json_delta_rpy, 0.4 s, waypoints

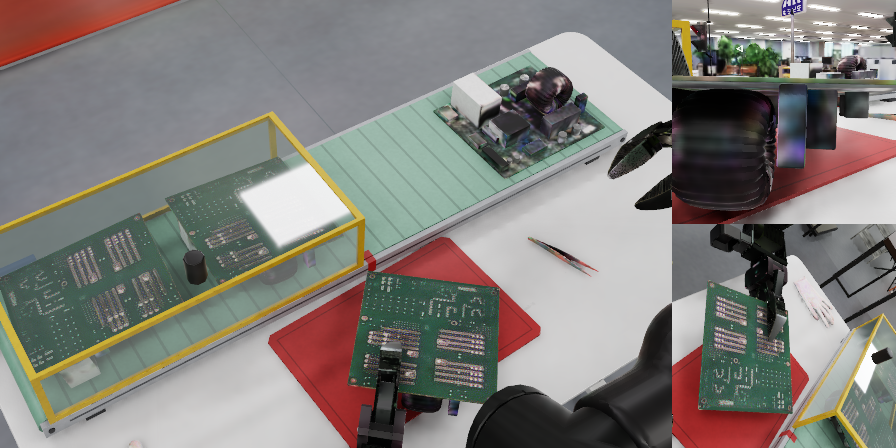R 352 -184 239, 11 84 -53, 83 -37 -42, 93. L 389 109 61, 78 -61 -17, -13 10 -99, 24. Camera -175 512 1128, 57 -32 -76, -49 -87 0

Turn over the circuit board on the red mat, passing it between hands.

{"right": {"position": {"x": 0.4, "y": 0.6, "z": -0.6}, "rotation": {"roll": 0.0, "pitch": 0.2, "yaw": 0.1}, "grip": 1.00}, "left": {"position": {"x": -14.8, "y": -26.1, "z": 30.0}, "rotation": {"roll": -0.6, "pitch": -0.7, "yaw": -0.7}, "grip": 0.01}}
